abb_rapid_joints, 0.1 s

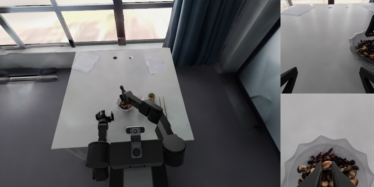R joints -58 -7 69 -41 -59 -17 52, 599 99 82, 37 26 -89, 45 -89 -7, 17. L joints -6 -8 4 107 7 -2 -32, 433 254 125, 94 0 -34, -1 -100 -3, 99. Camera -176 -9 1321, 55 -3 -83, -6 -100 0
T_ROB_R: MoveAbsJ [-57.9,-7.0,69.4,-40.5,-58.9,-17.0,51.8], vmax, fine, tool0;
T_ROB_R: g_MoveTo 16.8;
T_ROB_L: MoveAbsJ [-5.9,-8.0,3.5,107.0,7.1,-2.2,-31.5], vmax, fine, tool0;
T_ROB_L: g_MoveTo 99.3;

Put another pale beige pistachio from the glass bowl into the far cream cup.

T_ROB_R: MoveAbsJ [-57.8,-5.3,69.3,-42.7,-58.9,-17.2,52.6], vmax, fine, tool0;
T_ROB_R: g_MoveTo 11.4;
T_ROB_L: g_MoveTo 99.2;
